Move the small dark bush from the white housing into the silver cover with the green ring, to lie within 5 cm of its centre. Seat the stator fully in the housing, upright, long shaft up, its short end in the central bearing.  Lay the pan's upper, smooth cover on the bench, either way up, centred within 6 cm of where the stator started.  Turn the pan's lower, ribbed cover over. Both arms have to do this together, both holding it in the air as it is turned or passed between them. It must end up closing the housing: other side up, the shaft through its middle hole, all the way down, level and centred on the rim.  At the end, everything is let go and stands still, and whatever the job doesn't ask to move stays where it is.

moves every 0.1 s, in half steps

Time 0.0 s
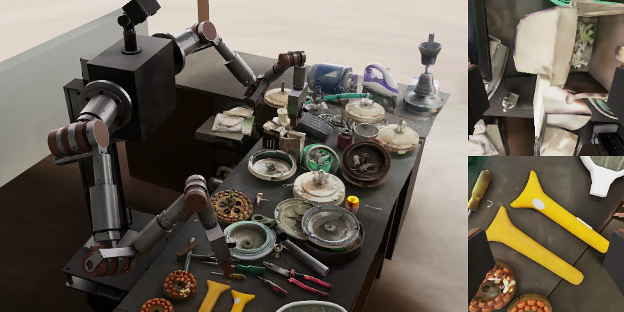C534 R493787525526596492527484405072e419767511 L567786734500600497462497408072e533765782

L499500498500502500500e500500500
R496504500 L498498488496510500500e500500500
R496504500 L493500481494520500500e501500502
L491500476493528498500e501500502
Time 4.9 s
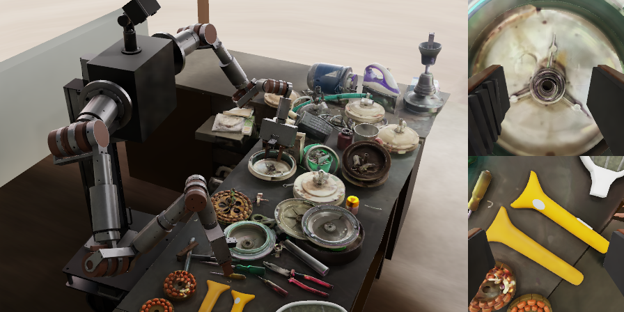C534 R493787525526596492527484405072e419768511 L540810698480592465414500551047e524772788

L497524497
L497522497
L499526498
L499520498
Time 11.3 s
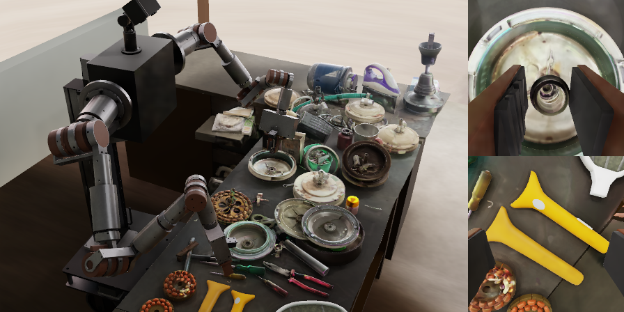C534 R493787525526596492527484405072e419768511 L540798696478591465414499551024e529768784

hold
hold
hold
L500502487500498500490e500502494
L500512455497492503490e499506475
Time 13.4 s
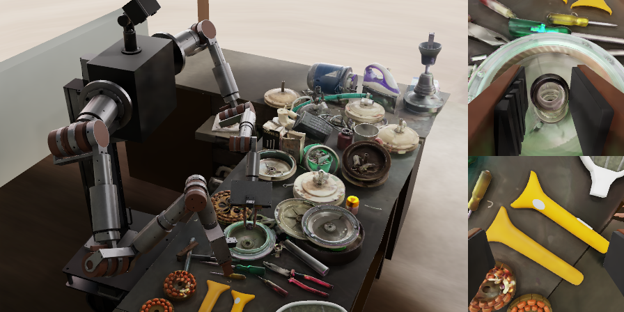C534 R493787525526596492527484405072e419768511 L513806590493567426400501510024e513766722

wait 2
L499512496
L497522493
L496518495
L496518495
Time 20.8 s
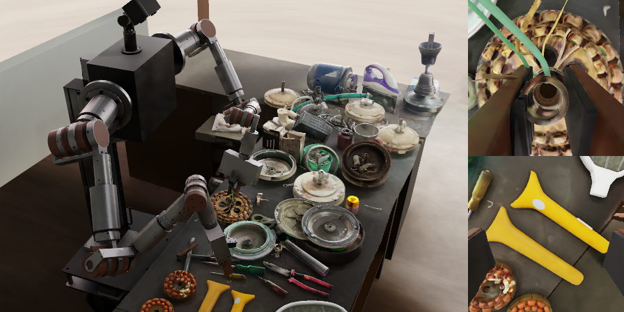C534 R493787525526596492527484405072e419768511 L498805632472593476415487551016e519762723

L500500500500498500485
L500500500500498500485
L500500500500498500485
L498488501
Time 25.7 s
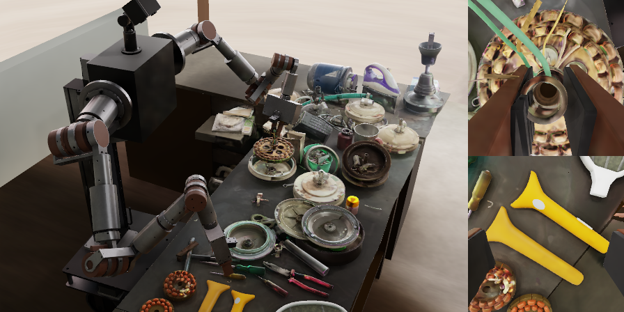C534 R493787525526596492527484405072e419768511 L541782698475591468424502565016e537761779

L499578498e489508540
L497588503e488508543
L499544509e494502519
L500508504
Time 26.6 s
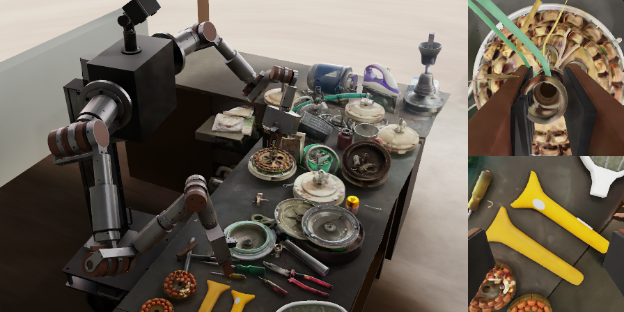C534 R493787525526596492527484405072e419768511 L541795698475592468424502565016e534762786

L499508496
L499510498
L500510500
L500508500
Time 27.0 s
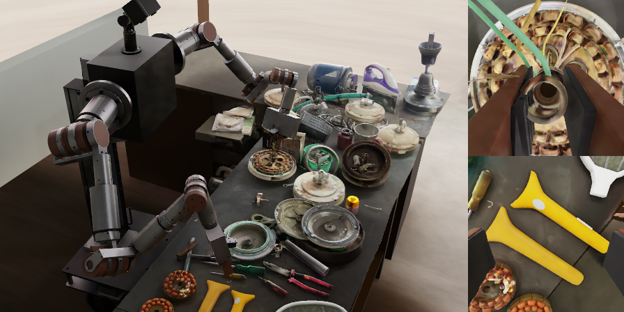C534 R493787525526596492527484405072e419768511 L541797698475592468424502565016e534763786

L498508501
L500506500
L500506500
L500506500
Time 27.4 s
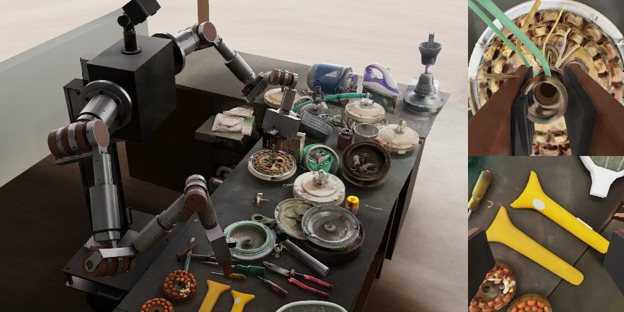C534 R493787525526596492527484405072e419768511 L541799698475592468424502565016e533763786

L500506500
L500504500
hold
L500504500
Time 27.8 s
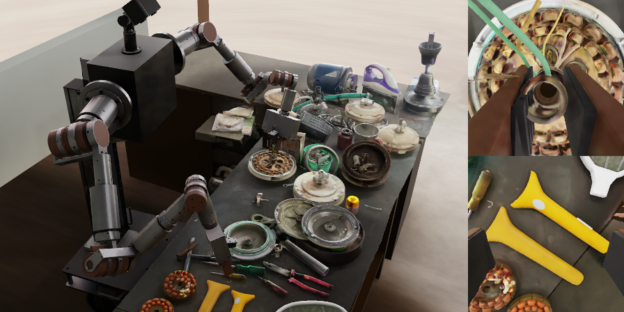C534 R493787525526596492527484405072e419768511 L541800698475592468424502565016e533764786

L500506500
L498506501
L500504500
L500504500
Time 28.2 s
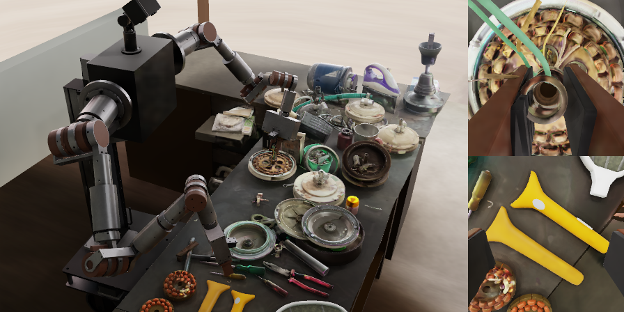C534 R493787525526596492527484405072e419768511 L541801698475592468424502565016e533764787

L500504500
L500504500
L500504500
hold
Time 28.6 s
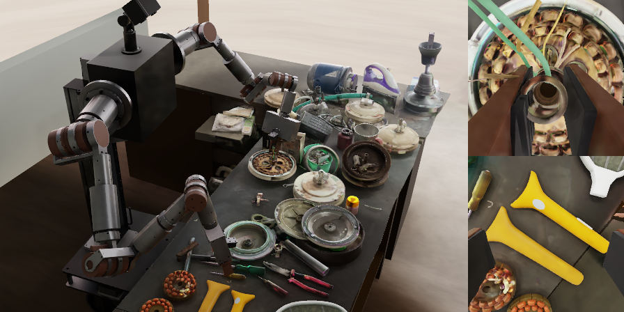C534 R493787525526596492527484405072e419768511 L541801698475592468424502565016e532764787

Le505492502
Le505492502
hold
hold
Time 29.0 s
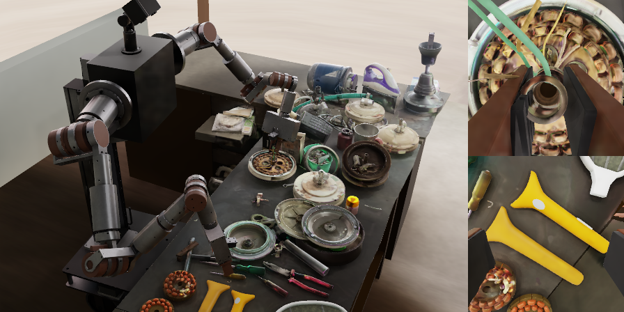C534 R493787525526596492527484405072e419768511 L541801698475592468424502565016e533764787

hold
L500504500
L500506500
L500508500
L500508500
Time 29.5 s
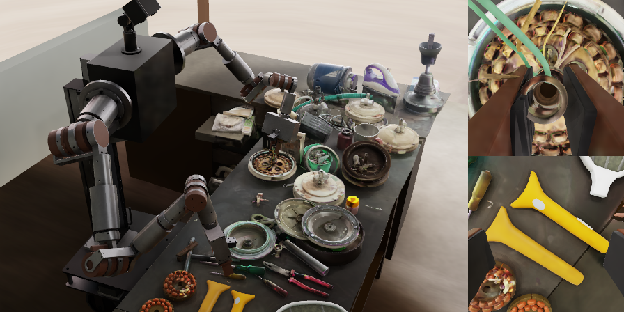C534 R493787525526596492527484405072e419768511 L541803698475592468424502565016e532764787

L498508501
L498508501
L500506500502500499525
L500502500502502499525
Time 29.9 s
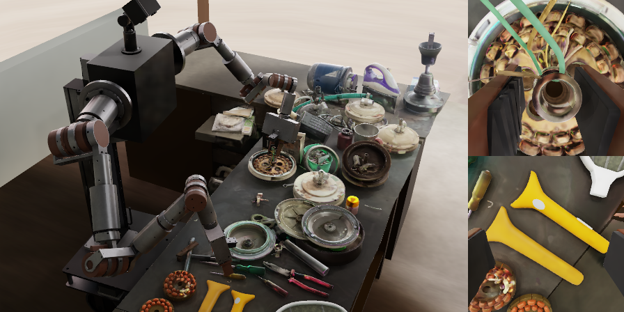C534 R493787525526596492527484405072e419768511 L541803697476592468424502565028e532765787

L498502501501500502512
hold
hold
hold
L501488502
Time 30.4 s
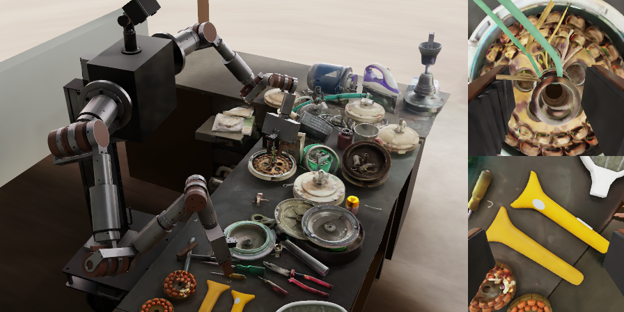C534 R493787525526596492527484405072e419768511 L541803697475591468424502565040e532764787

L500476500
L500478500
L500478500
L502474499
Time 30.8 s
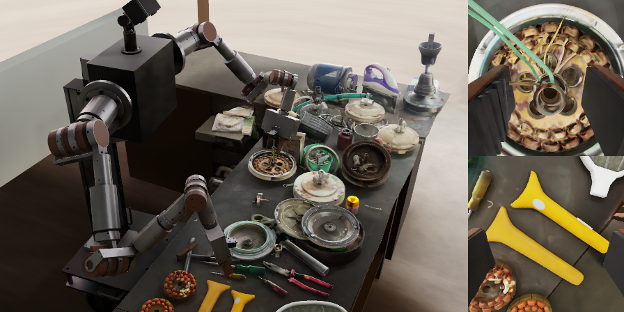C534 R493787525526596492527484405072e419768511 L540798697474591468424502565040e534763786

L502478499
L502478499499500498532
L500474500500500500532
L500478500500500500511
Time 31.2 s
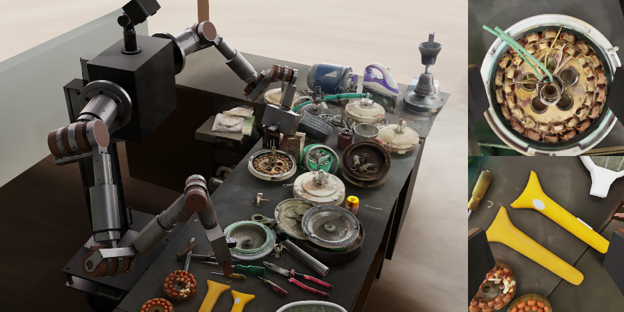C534 R493787525526596492527484405072e419768511 L540793697475591468424502565072e536761785

L501478497
L500474500
L500480500
L502492499
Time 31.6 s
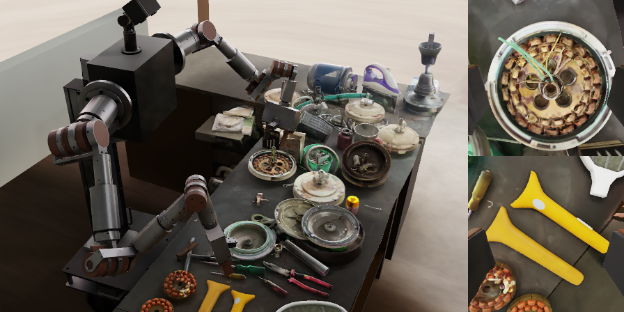C534 R493787525526596492527484405072e419768511 L541788696475591468424502565072e538759784

hold
hold
hold
R511500502501502497500e504502505
R543504512508506493500e518508519
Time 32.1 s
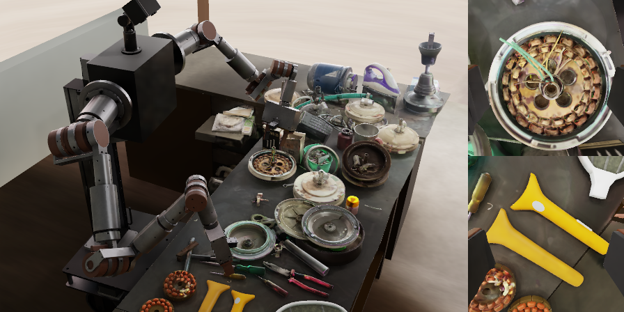C534 R493787525527596492526484405072e419768511 L541788696475591468424502565072e538759784

R582510525515512488500e538514539
R615512538517516483500e556518558
R639514553520518480500e569518575
R656516570520518480500e579512590
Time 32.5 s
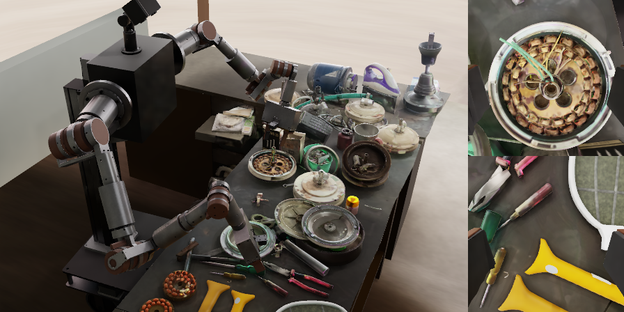C534 R517790532539592500514494401072e430771523 L541788696475591468424502565072e538759784

R664516586518516480500e587500602
R664512607515512482500e588490610
R654506626509506484500e586478615
R641496637505500485500e579468614
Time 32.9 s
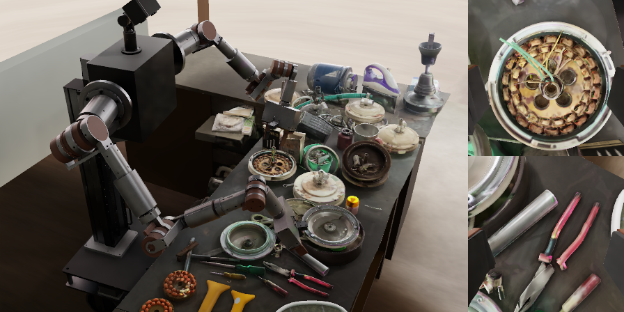C534 R553793553552585504503503400072e449770546 L541788696475591468424502565072e538759784

R622488642501498487500e568460607
R601482639499496485500e553460596
R577478625497492486500e539462581
R551480596496492491500e527470560
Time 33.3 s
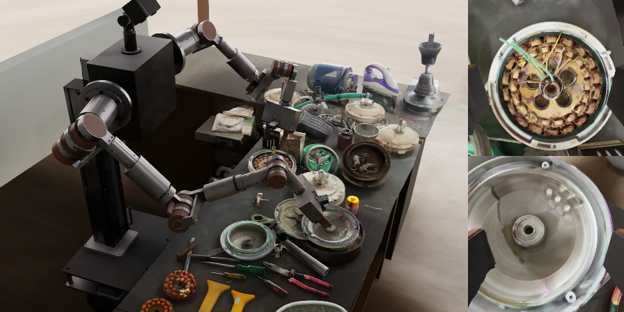C534 R577790584561579505507501400072e461761568 L541788696475591468424502565072e538759784

R528486558498496494500e515480535
R510494522e507492512
hold
hold
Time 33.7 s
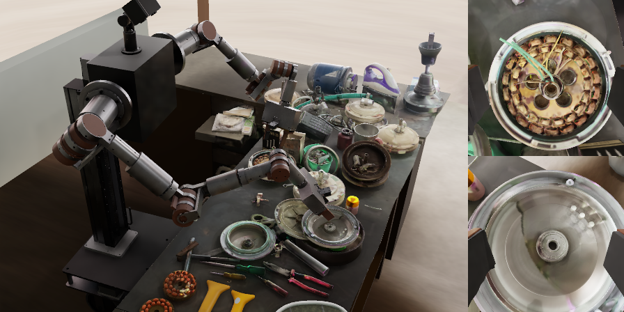C534 R579789589562578506508501400072e462759572 L541788696475591468424502565072e538759784

hold
hold
R504510499500500500491
R507522497502500499491
R507522497
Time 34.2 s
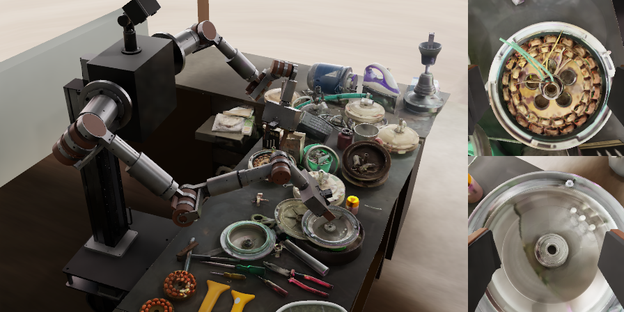C534 R581790589563577506508501400064e462759572 L541788696475591468424502565072e538759784

R507522497504500499500
R507524497
R505522496
R507522497504500499500
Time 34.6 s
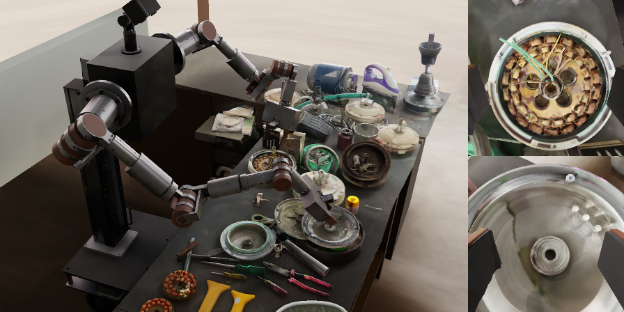C534 R583795588564576508508503400064e462759571 L541788696475591468424502565072e538759784

R510524498
R506522498
R506520498502500499500
R506526500
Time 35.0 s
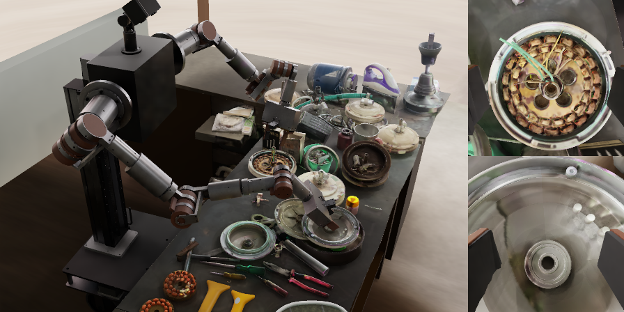C534 R585800588565576509508505400064e462760571 L541788696475591468424502565072e538759784

R504520499503500501500
R502518499
R501524502
R499520503
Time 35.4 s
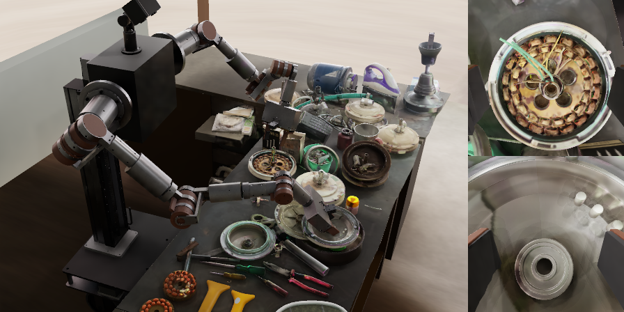C534 R585804587564576509507506400064e462760571 L541788696475591468424502565072e538759784

R498514501
R500510500
R500510500
R500506500500500500461
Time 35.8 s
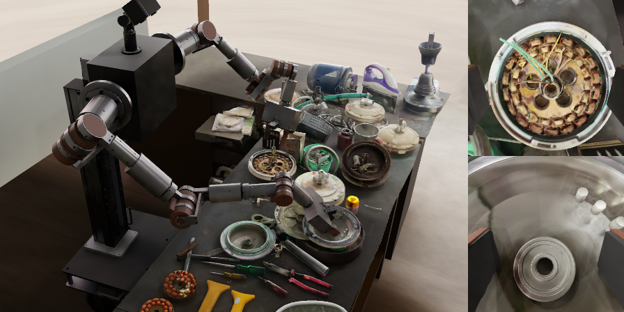C534 R586805587565575509508505400053e462760571 L541788696475591468424502565072e538759784

R498504501500500500460
R498504501500500500482
R498504501501500502483
R498504501501500502483
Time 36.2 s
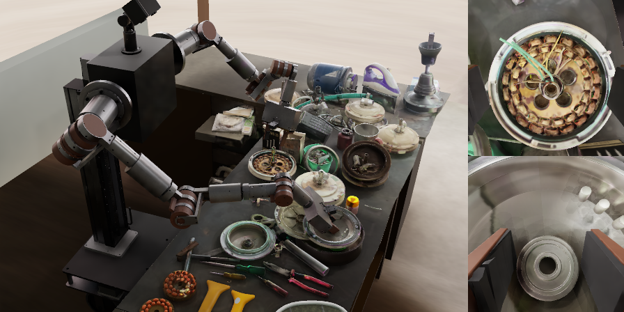C534 R586805588565575510509505401042e462760572 L541788696475591468424502565072e538759784

R498502501500502500483
R498490501
R498480501
R499482498
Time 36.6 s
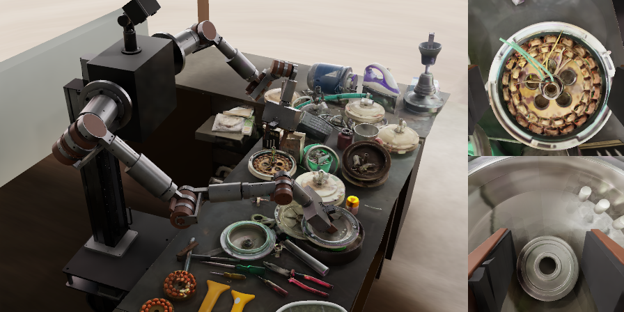C534 R584805588564577509508505400042e462760572 L541788696475591468424502565072e538759784

R500482500
R500474500
R502478499
R502480499
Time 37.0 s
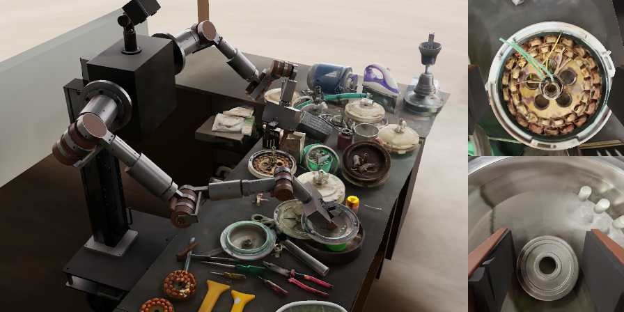C534 R584801588563577509508505400042e462760572 L541788696475591468424502565072e538759784

R500474500
R503478501
R502478499
R500472500
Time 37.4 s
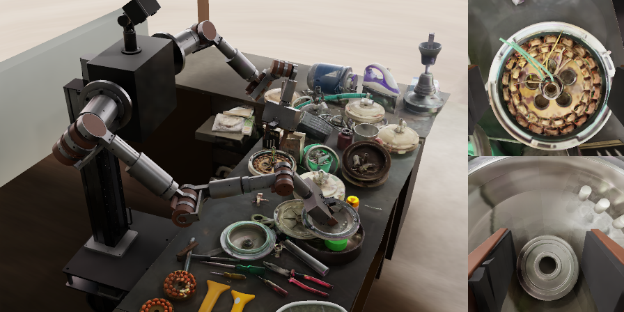C534 R584796588563577509508505400042e463758571 L541788696475591468424502565072e538759784

R502478499
R502478499
R500474500
R502480499
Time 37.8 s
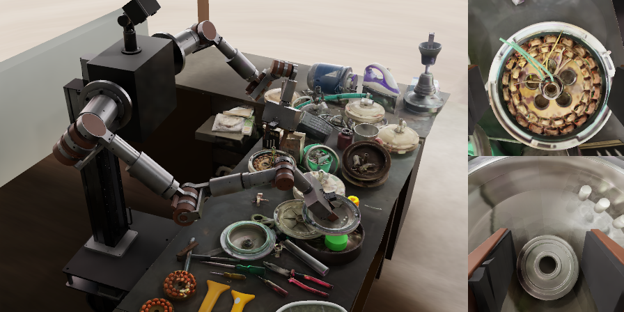C534 R584791588563577509508505400042e464757571 L541788696475591468424502565072e538759784

R502492499
hold
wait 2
R499498503e499500498
R497490510499498498490e498502494
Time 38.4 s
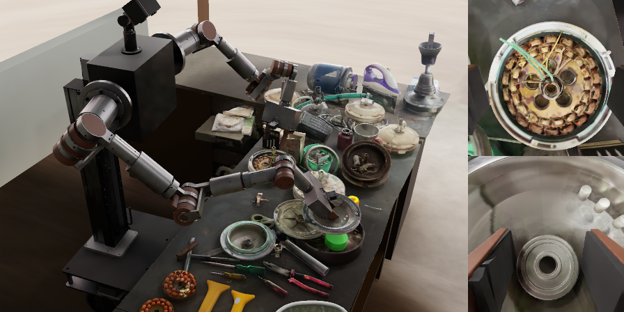C534 R584790589564576509508505400042e464757571 L541788696475591468424502565072e538759784

R495480521496498495490e496504491
R489474534495500491490e495506487
R482470549495496491490e492506484
R474472561493494492490e493506481
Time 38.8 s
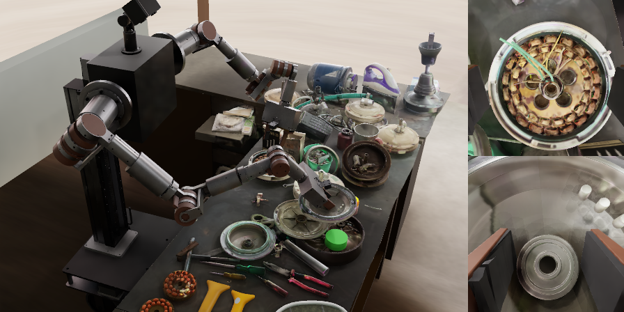C534 R582785596567574508509502400042e463758568 L541788696475591468424502565072e538759784

R461476572492494490490e491506476
R446484584494490489490e489508470
R430498592495488491490e488508468
R412514595495486493490e487506466
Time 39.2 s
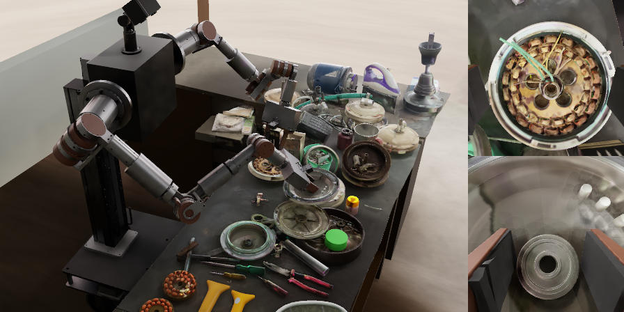C534 R567782617572568510516497401042e460760561 L541788696475591468424502565072e538759784

R394528593497484497490e489506464
R378544586496482501490e489502464
R366554576497482503490e489502464
R358562560498484505490e489500464
